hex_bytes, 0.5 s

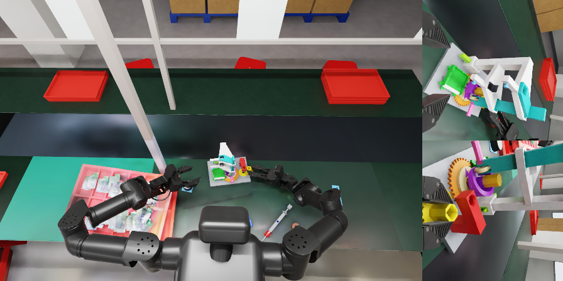R 205 1275 594, -82 35 45, 48 0 88, 26. L -110 1145 514, 67 53 52, 62 0 -79, 69. Camera 1319, -2 85 53, 100 2 0

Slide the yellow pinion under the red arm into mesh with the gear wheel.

7EF7C7848800800800FFF7FC7F67FE8057F88005B3
